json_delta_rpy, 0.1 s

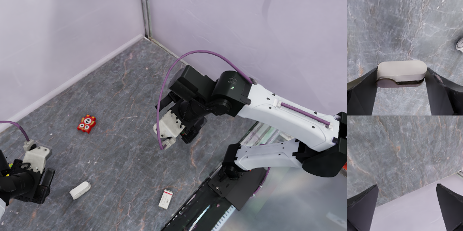R 227 -255 216, 47 19 -86, 87 2 48, 84. L 410 199 72, 31 -25 -92, -86 -49 -15, 64. Camera -1 8 805, 34 -36 -87, -72 -70 1

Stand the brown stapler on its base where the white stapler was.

{"left": {"position": {"x": -4.6, "y": -13.5, "z": 0.8}, "rotation": {"roll": -1.8, "pitch": -1.4, "yaw": 1.1}, "grip": 0.64}}
